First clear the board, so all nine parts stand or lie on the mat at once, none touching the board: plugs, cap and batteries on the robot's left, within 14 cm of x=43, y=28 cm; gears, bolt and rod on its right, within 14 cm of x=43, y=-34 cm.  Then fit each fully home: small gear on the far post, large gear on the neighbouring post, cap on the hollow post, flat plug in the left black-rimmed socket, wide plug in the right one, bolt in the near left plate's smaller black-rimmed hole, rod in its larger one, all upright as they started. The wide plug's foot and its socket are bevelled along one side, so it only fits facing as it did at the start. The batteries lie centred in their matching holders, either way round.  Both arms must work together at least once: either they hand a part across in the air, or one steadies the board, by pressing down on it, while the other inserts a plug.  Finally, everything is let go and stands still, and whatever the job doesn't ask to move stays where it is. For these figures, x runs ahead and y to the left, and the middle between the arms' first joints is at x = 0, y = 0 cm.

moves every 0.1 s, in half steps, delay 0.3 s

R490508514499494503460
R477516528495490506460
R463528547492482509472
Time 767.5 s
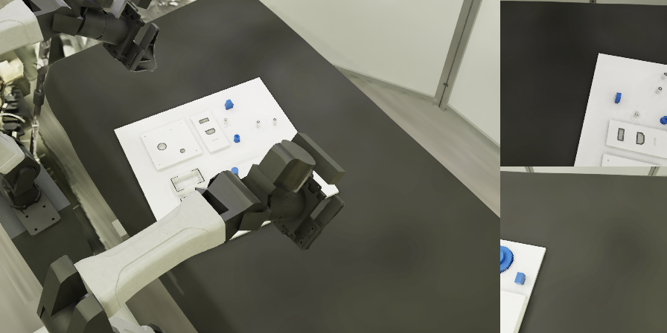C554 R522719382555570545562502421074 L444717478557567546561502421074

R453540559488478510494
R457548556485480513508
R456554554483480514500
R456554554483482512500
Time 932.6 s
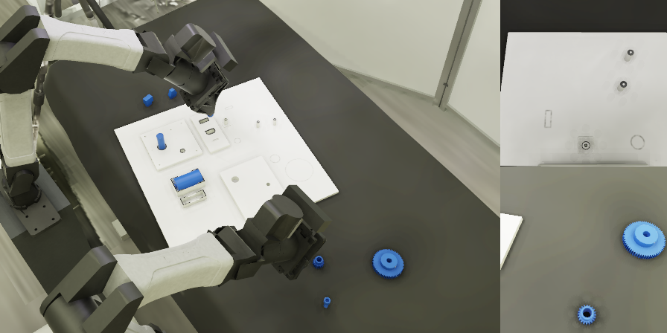C554 R524753381560566545560499420038 L477755474554580527543501410011

R500510492
R498508494
R498510494
R498512494
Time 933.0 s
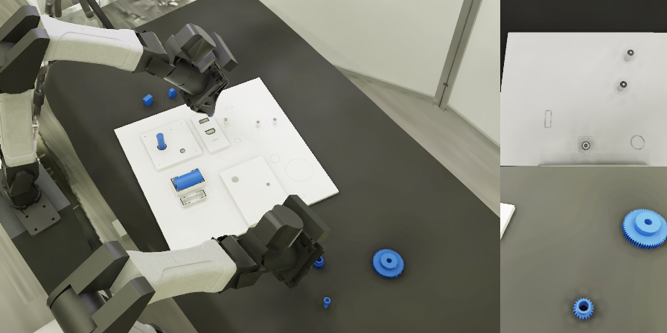C554 R524759380560567544560500420038 L477755474554580527543501410011

R499512496
R498506494
R498500494
R499494496
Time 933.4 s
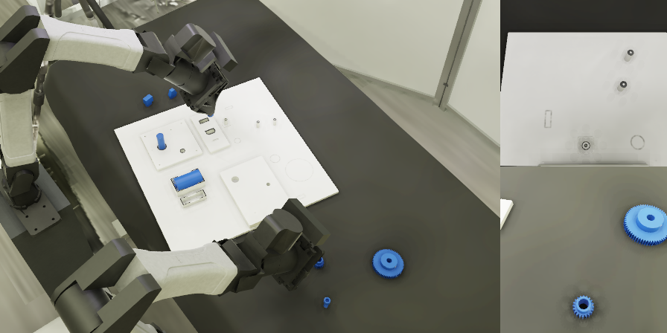C554 R524761380560566545560500420038 L477755474554580527543501410011

R501492497
R501492497
R501492496
R501492497
R499492498
R500492500
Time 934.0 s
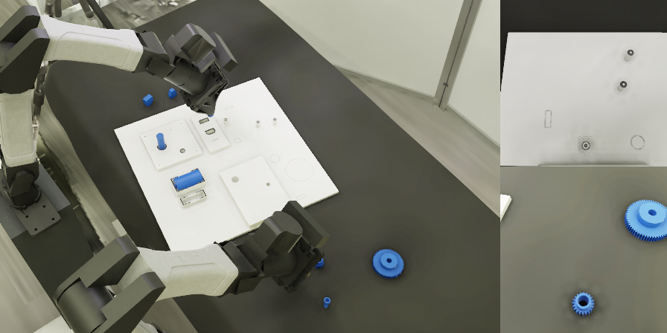C554 R524763379560567544560500420038 L477755474554580527543501410011

R500492500
R500492500
R503492501
R502494499
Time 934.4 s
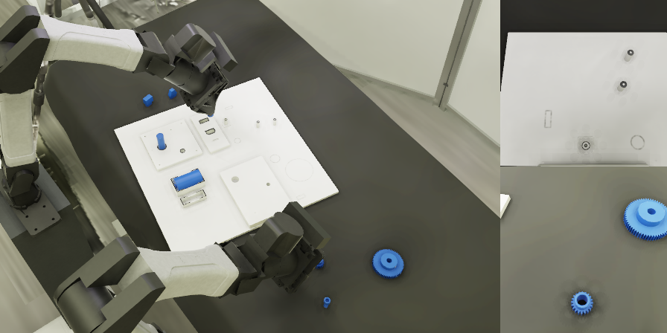C554 R524763379559567544560500420038 L477755474554580527543501410011

hold
hold
hold
hold
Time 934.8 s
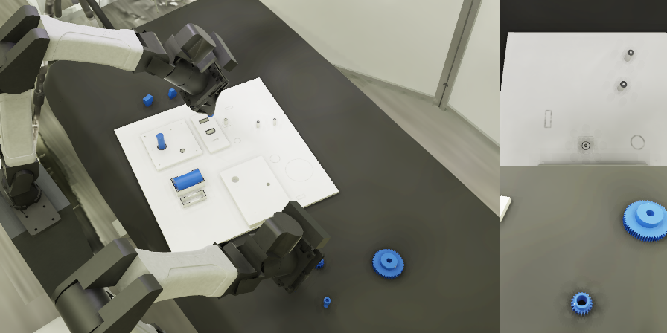C554 R524762379560567545560500420038 L477755474554580527543501410011

hold
R514500512 L514500504
R526500521 L528498508
R544502534 L538498513
R556500543 L543484518
R556496545 L541476518504500492490
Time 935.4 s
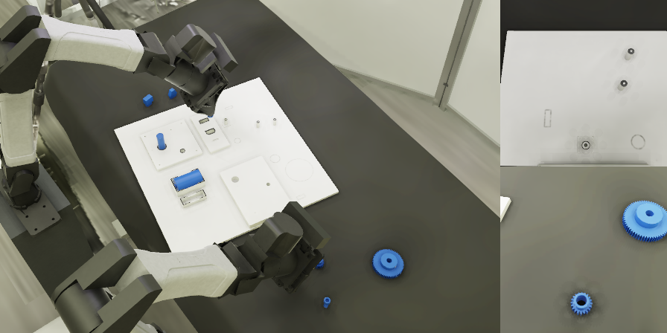C554 R524762379559567545560500420038 L477756474553581526543501410011

R540496534 L531474513504500492490
R529506526 L524482511503500495490
R526514521 L522486510503500495490
R523520520 L522488510502500493490
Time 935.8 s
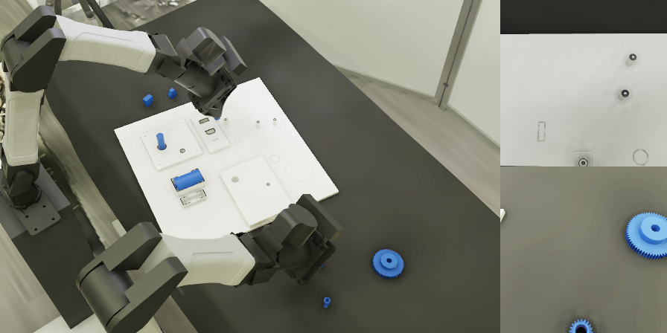C554 R530763384559568544560500420038 L481759475552582525542501409011

R521518521 L522486510502500493490
R518510517 L520482510502500493490
R517508515 L518486509503500495490
R516510516 L518488509502500493490
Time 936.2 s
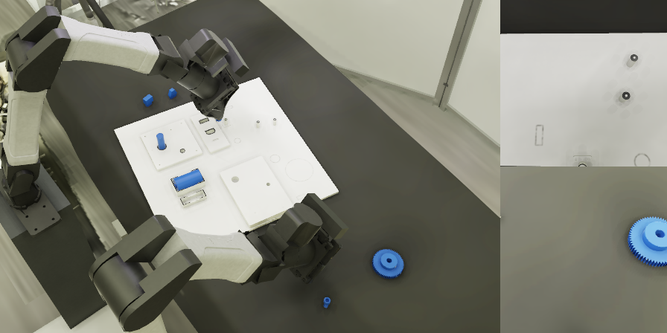C554 R532766385559567544560500420038 L482760475552582525542501409011

R513516515 L519490509502500493490
R510520512 L514492506503500495490
R507516508 L510494505
R504514507 L509492503
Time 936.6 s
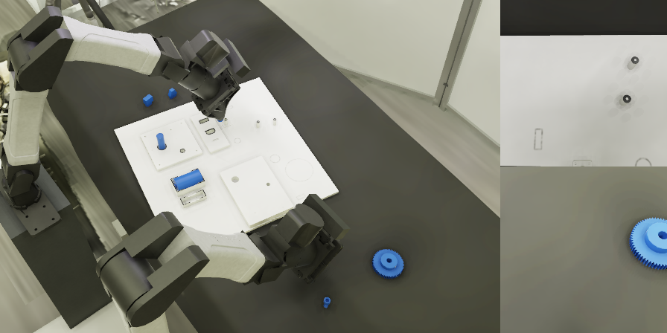C554 R533767386560567545560500420038 L483761476552581526542501409011

R504512507 L508492504
R504512507 L508492504
R504512507 L508492504
R504512507 L508492504
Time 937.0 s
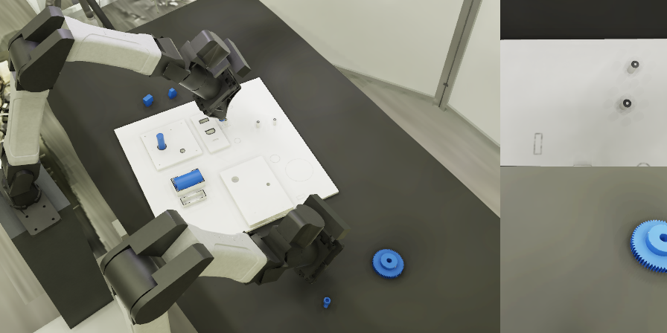C554 R534768387560566545560500420038 L484761476553581526542501409011

R504508505 L508492504
R504500507 L508490504
R504496507 L508490504
R506496505 L508490504
R505496503 L505492503
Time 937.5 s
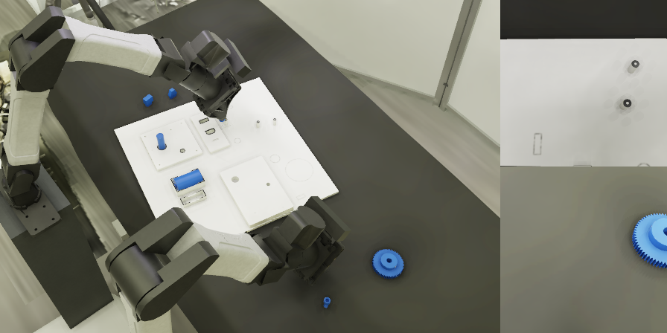C554 R534770387559567544560500420038 L484761476553581526542501409011

R503496501 L503496501
hold
hold
hold
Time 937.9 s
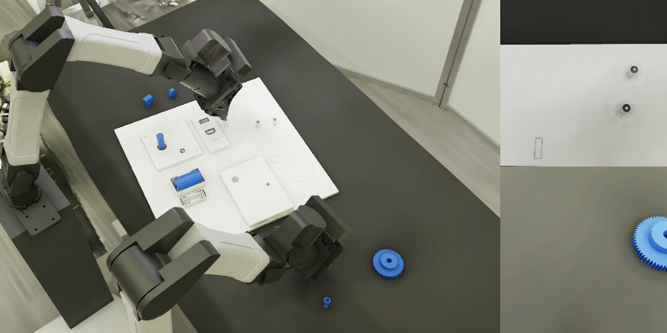C554 R535770387560567545560500420038 L484760476554580526542501409011

hold
R501498502499500498462 L500504500
R500498500499500498462 L498508501499500503490
R500498500500500500477 L497512499
R500500500500500500483 L497514499
R500500500500500500483 L495516497497500505490
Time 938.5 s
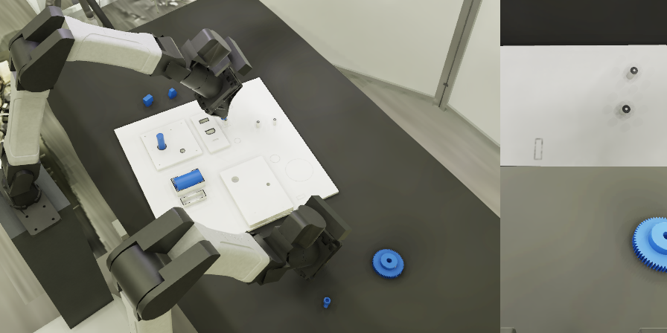C554 R535770387560567545560500420020 L485760476554580526542501409011

R500500500500500500483 L495518497
L495514497
L495510497
L495510497
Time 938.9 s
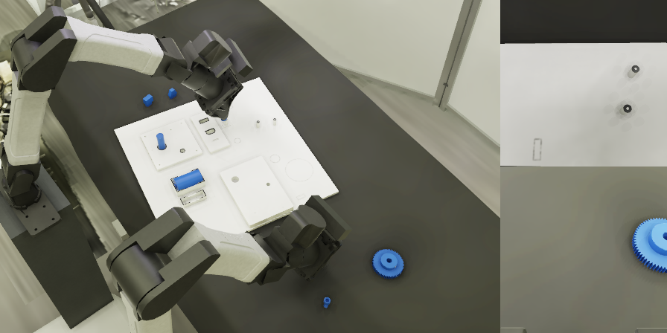C554 R535770387560567545560500420017 L485762476553581526542501409011

L495510497
L495510497
L495510497
L497510499
L500510500
L500508500500500500490
L500508500
L500508500
L498506501
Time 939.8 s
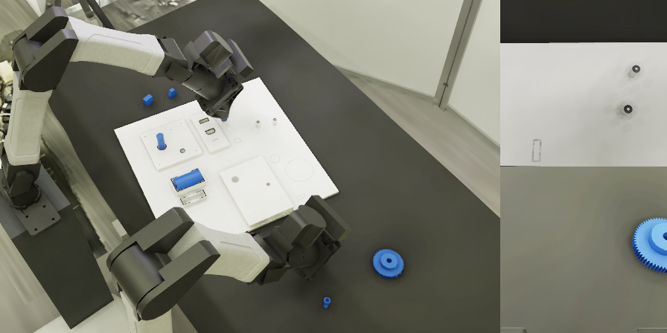C554 R535770387560567545560500420017 L485762477553581526542501409011

L500502500500498500490
hold
L503500501501500497490
hold
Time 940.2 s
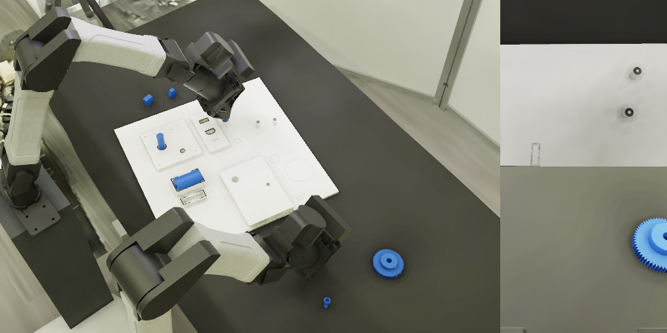C554 R535770387560566545560500420017 L486763477553581526542501409011

L503498501
L503498503
L503496503
L504496501
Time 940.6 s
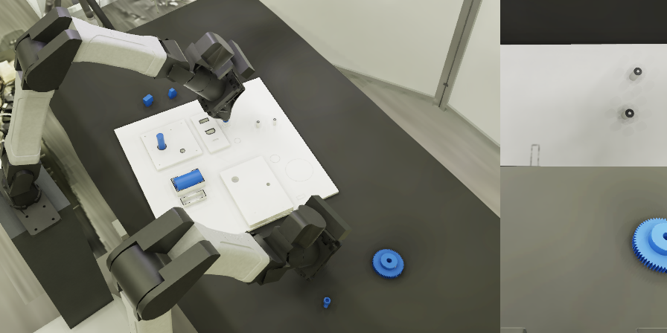C554 R535770387560566545560500420017 L486763477553580526542501409011

L505494503
L505494503
L505496503
L503498501
L503500501
L503502501
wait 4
R501492502501500497490 L503498501
R503486501 L503494501501500496490
R505474503504500492490 L503492501501500496520
R506464505505500490490 L503492501501500496520
R504442505506500492490 L503486501503500495518
R503424503504500492490 L490490495
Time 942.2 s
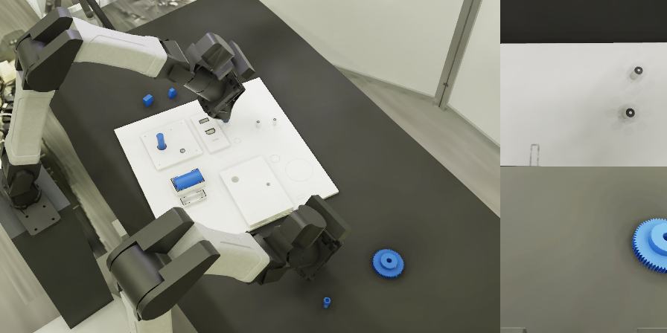C554 R535769387560566545560500420017 L486764477553581526542501409011

R497416524504496492490 L490484495500500500500
R492414547506492492490 L491476497
R485430551505492494490 L491472497501500497500
R479454559503490497490 L492464496
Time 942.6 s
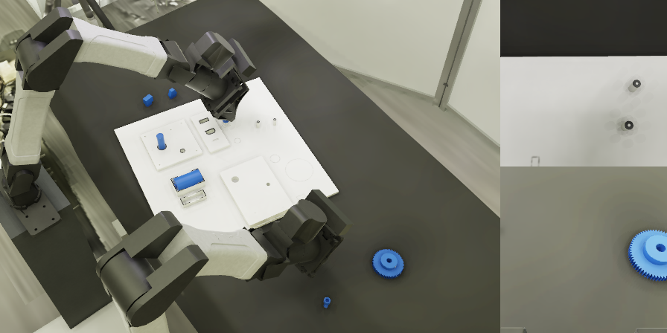C554 R535763388561565546560500420017 L488763478556578527542501409030

R477472566501490497490 L492458496503498495500
R473486574501488497490 L493450498504498492500
R472502576498486501490 L486438494502500493500
R470514572495488504490 L478430490502500493500
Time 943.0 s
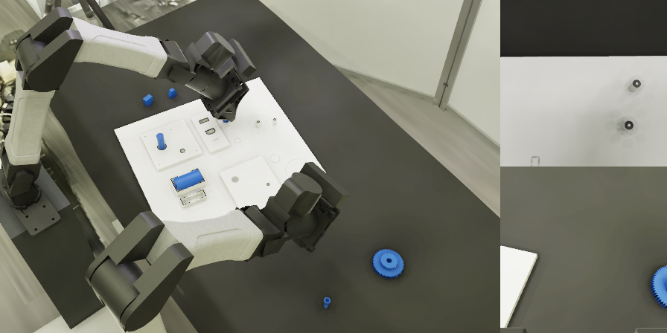C554 R533753398559562551565500424017 L488763478556578527542501409030

R475514573497488503490 L471428488
R473510574497488503490 L455432497499494498500
R473510574497486503490 L437442505499490503500
R473510574496486501490 L429450514497486505500
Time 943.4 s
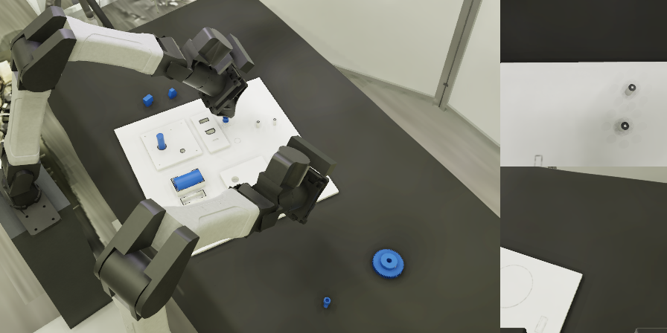C554 R529751412554561558573500431017 L488758478558577528542501409030

R471510574496486501490 L414462527495480506500
R469514575496486501490 L404472534495478506500
R471514574494486502490 L399482532494476508500
R471514574494486502490 L398484530494476508500
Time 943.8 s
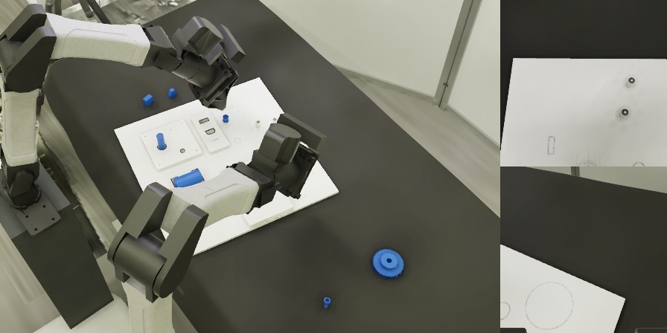C554 R524750426549560563579501438017 L482751478556578529544501410030

R473514575494486502490 L402484527494476508500
R471514574496484501490 L402482527494476508500
R471514574496484501490 L402484527494476506500
R467516575494482502490 L402486527495476506500
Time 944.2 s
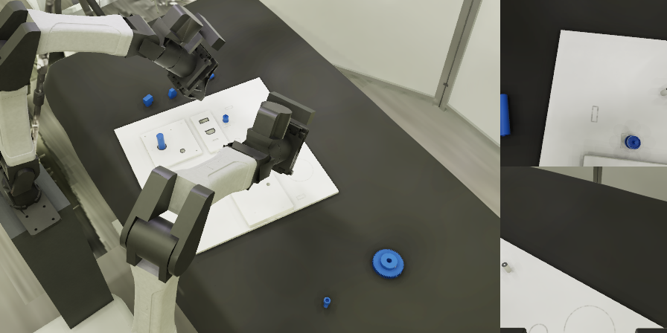C554 R520750440543560567584501445017 L469751484549581532554501416030

R467518575494482502490 L402488522494478506500
R476518550494486502490 L428488510495484506500
R477520541494486502490 L447502504497490503500
R480520536494486500490 L460514498499494503500
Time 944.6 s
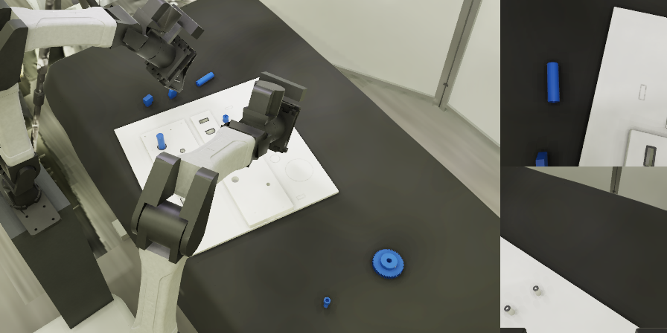C554 R516750453539560570587501451017 L455750490542584535564501423030

R479520540496486499490 L461520496499494503500
R475522535494486500490 L463516497499494503500
R477524526492486502490 L466510498499494503500
R481524519494488502490 L470506497
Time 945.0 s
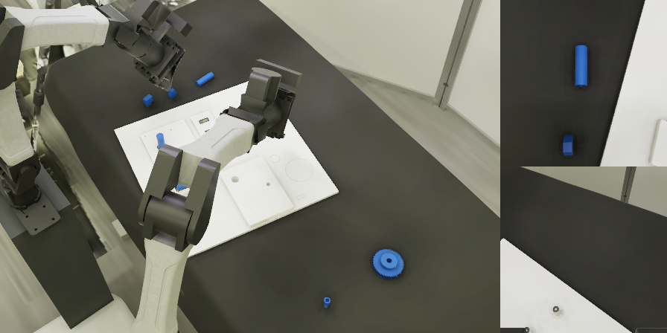C554 R514750462535559572590501455017 L449753492538585536568501427030

R485528513494490502490 L474506496
R488534508494492500490 L477508495
R487538506494492500490 L477510495
R487540506494492500490 L477512495
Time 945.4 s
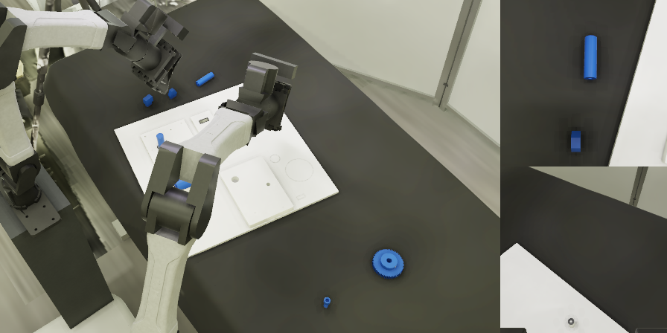C554 R512750466533560573591501459017 L447756493537585537569501428030

R487538506494492500490 L477514493
R489534504494494500490 L477512493
R489528504496494501490 L479508492495498504500
R490520503496494501490 L479506494495498504500
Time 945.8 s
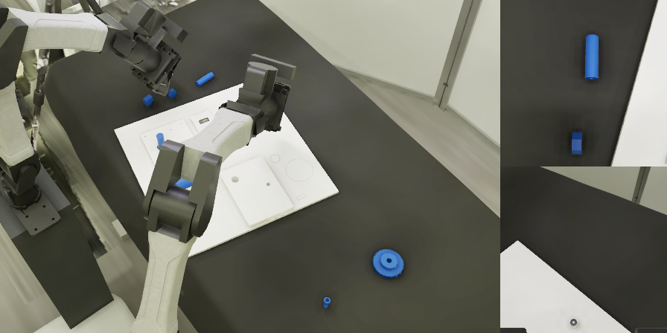C554 R512752467532560573592500460017 L447758493538584538569501428030

R490520501496494501490 L479506494
R490520501496494501490 L479506492
R491520499496494501490 L481506491
R492520500496494499490 L482504491
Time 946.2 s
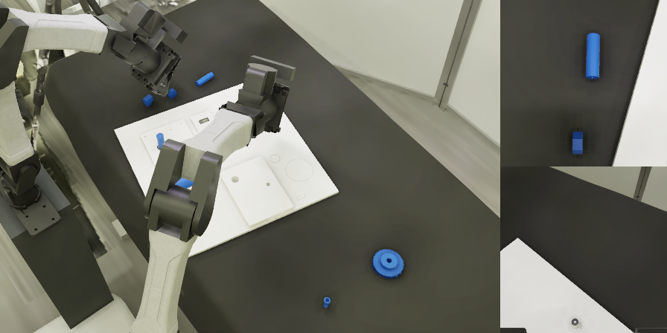C554 R512754468532560573592500460017 L447758493538584538569501428030

R494516500 L489500493
R496512499 L494496495
R497504499 L497494499
L497494499
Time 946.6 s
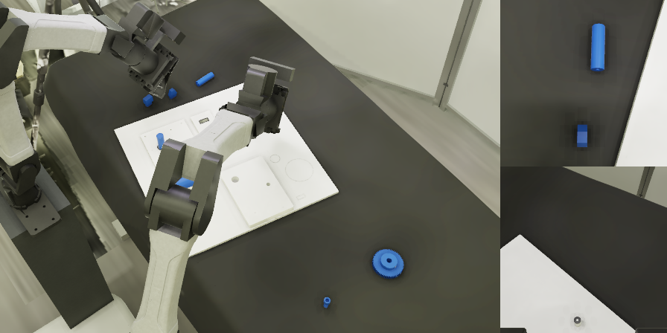C554 R511755468530561573592500462017 L445760493536586536570501429030

L500492500
L501492502
L503492501
L501496502
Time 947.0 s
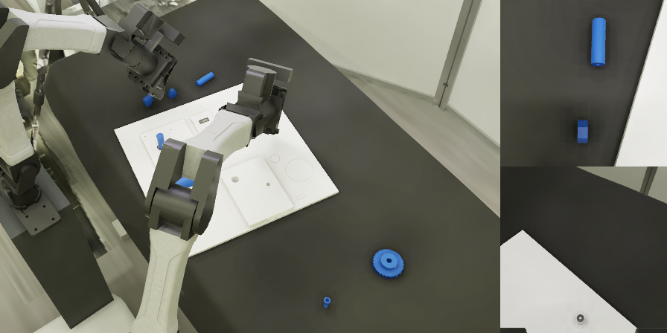C554 R511756468529562573593500463017 L444760492536586536570500428030

hold
hold
hold
R504502513 L517500515
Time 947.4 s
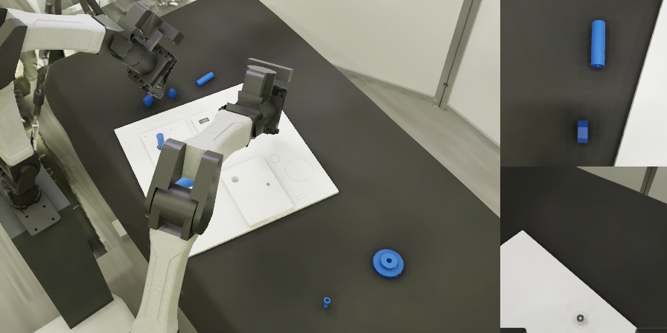C554 R511756468529562573593500463017 L444759492536586536570500428030

R509500529 L535500531
R512502538 L547510542
R512500538 L550520545
R510498532 L543528537
R510494524 L534522529
R505500517 L528520523
R504504513 L524522517
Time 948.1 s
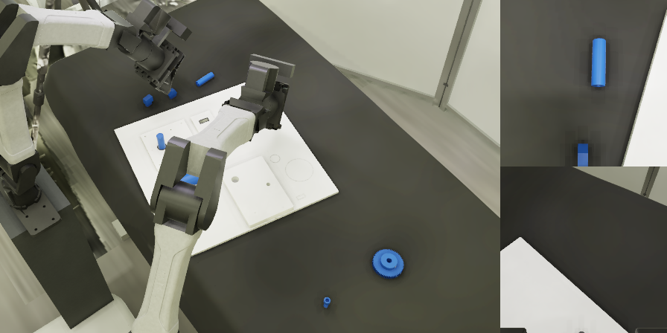C554 R512758473529562573593500463017 L449761497536586536570500428030

R504508511 L521526514
R504510513 L516530510
R504502513 L513528507
R506502511 L509526503
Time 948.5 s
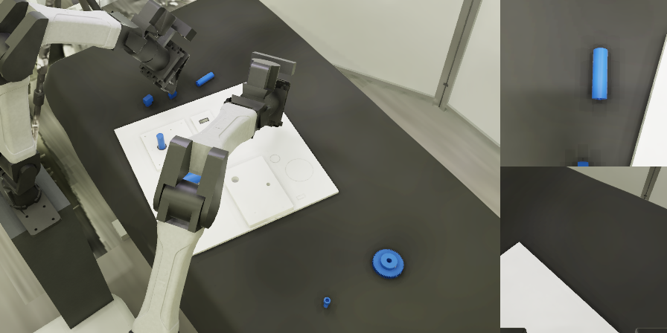C554 R513758474529562573593500463017 L451763499537585537570501428030

R506500511 L509524501
R506506511 L509524501
R504508507 L507524502
R504508505 L507524502
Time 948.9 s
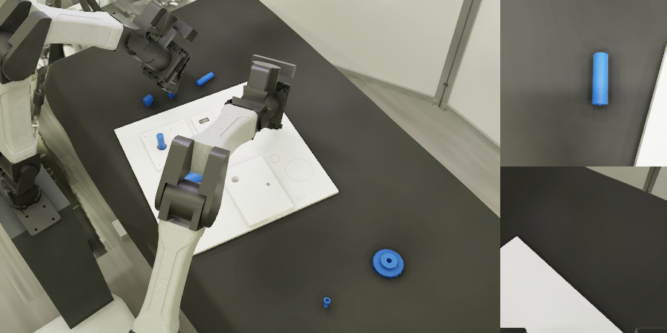C554 R513761475529563572593500463017 L452763500537585537570501428030

R503508503 L504518501
R501506504 L505506503
R501504504 L506498505
R503504503 L506494505
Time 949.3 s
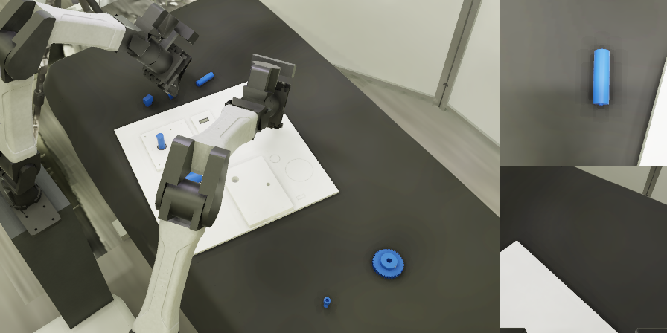C554 R513761476529562573593500463017 L452766500536586536570500428030

R501502504 L506496505
R501498504 L505496503
R502492506 L505496503
R502490506 L505494503
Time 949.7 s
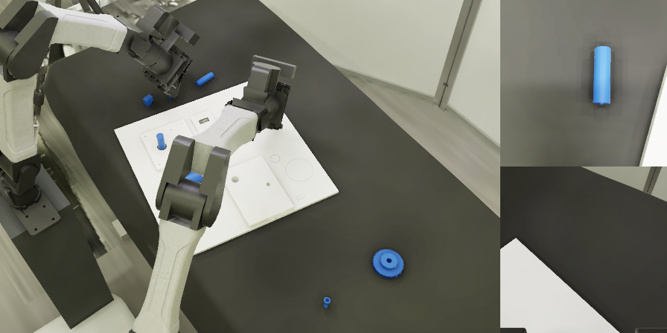C554 R513762476529562573593500463017 L452767500536586536570500428030

R501492504 L504496501
hold
hold
hold
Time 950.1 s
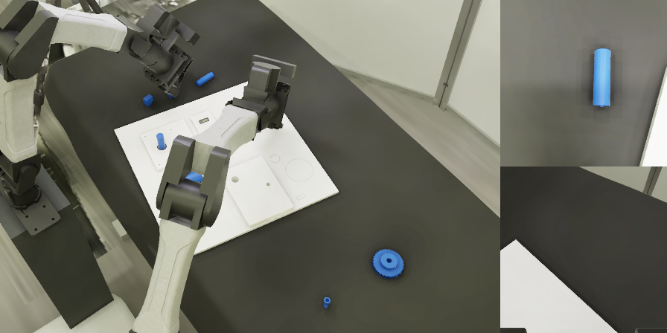C554 R513762476529562573593500463017 L452767500536586536570500429030

hold
hold
R500504500 L498500501500502500470
R500508500 L498500501501502502470
R499512498499500503490 L498500501501502502485
